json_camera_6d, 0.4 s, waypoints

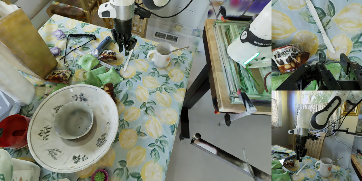R -53 -183 689, -2 61 79, 73 55 -40, 36. Camera 621, 1 -45 -89
{"arm": {"position": [-0.053, -0.183, 0.689], "rotation": [0.683, -0.573, 0.454, 0.730, 0.551, -0.403], "gripper": 0.036}}

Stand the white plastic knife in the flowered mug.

{"arm": {"position": [-0.037, -0.223, 0.722], "rotation": [0.369, -0.693, 0.620, 0.926, 0.332, -0.180], "gripper": 0.036}}
